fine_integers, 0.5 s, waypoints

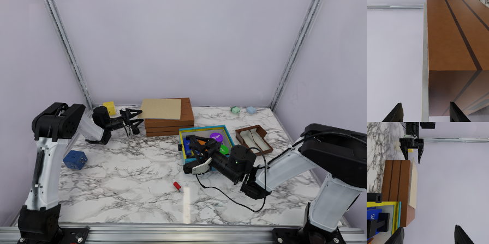R 266 -49 173, 70 71 0, 0 0 100, 52. L 520 210 103, 49 -87 0, -1 0 -100, 52. Camera -180 1 658, 76 -1 -64, 0 -100 1
26573,-4945,17267,7250,17661,17657,5155,51984,20952,10252,-5156,19370,-19305,5231

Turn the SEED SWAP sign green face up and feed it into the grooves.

26574,-4946,17280,7250,17658,17660,5234,51871,20942,11613,-5300,19546,-19388,0
